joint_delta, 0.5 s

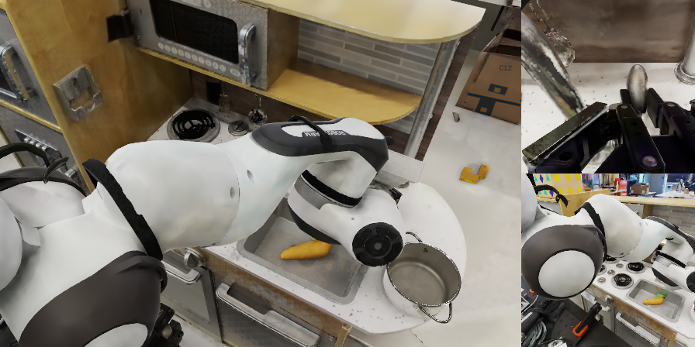R joints -20 94 -1 -34 87 147 81, 838 -236 130, 79 28 -55, 23 -96 -17, 21. Camera 220 -361 832, 56 34 -76, 52 -85 0

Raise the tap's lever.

R426427611356615483243479
